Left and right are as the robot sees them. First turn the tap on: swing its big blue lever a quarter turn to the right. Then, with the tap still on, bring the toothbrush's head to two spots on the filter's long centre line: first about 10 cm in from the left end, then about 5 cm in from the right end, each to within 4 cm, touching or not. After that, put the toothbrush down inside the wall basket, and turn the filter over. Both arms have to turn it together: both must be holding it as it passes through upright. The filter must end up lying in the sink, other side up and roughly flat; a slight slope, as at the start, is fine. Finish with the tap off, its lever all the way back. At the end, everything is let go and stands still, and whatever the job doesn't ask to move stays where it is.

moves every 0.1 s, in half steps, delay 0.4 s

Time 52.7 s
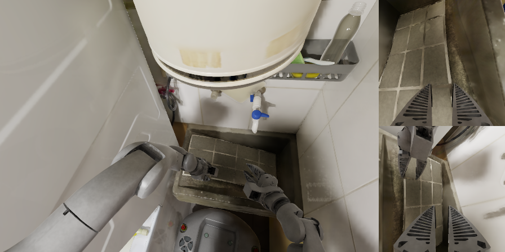C555 R533714332475559577536432564029e526657186 L490755341527595516470524408049e465601284

hold
L499502498
L499504498
L499504498
L499504498
hold
L498502501
L499502502
L499504502
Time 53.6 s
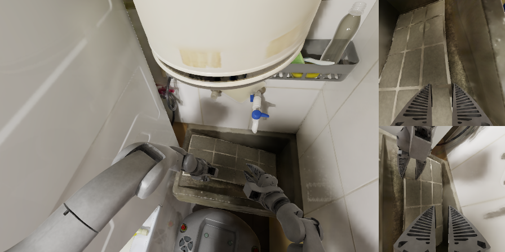C555 R533714332475559577536432564029e526657186 L490756341527595516470524408049e465602284

L496504501
L496504499
L500500500
hold
L500498500
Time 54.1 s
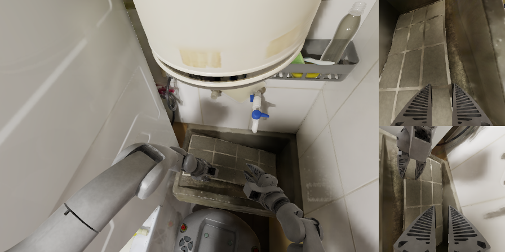C555 R533714332475559577536432564029e526657186 L491756341527595516470525408049e465602284

L499496498
hold
hold
hold
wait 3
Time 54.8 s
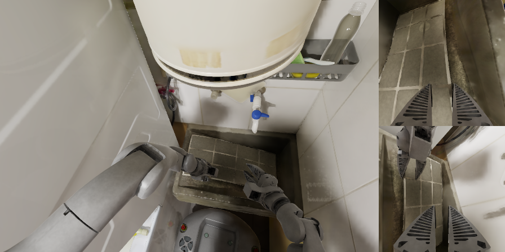C555 R533714332475559577536432564029e526657186 L490756341527595516470524408049e465601284

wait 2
L501498502
L501498504
L502498506
L502498508
L500496508
L499492511
L501484510508502498500
L503478511511504497500
L507474508515506495500
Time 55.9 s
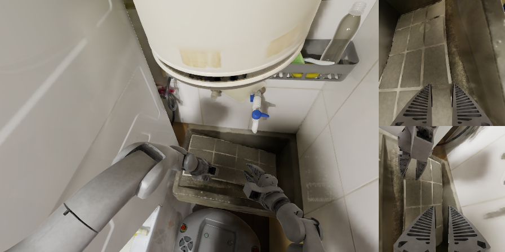C555 R533714332475559577536432564029e526657186 L491755341527595516470524408049e465601284

L507470508519506494500
L509464508523508493495
L510462505525510494495
L512458505531508493494
